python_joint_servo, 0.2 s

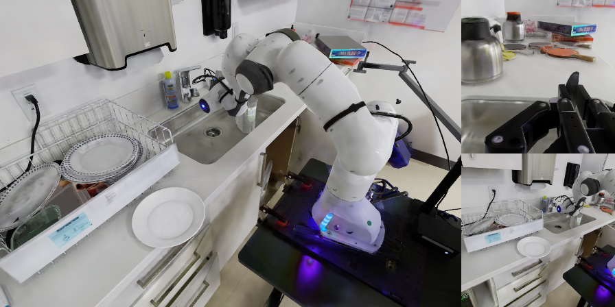R joints 3 57 -27 -87 -83 119 -41, 645 -443 131, 0 -100 -6, -100 0 1, 15. Camera -15 604 686, 45 -62 -64, -81 -59 0
arm.servo_j([0.055, 0.987, -0.477, -1.510, -1.444, 2.075, -0.722])
arm.gripper.move(0.015)

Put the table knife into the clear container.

arm.servo_j([0.029, 1.057, -0.452, -1.445, -1.414, 2.075, -0.716])
arm.gripper.move(0.000)
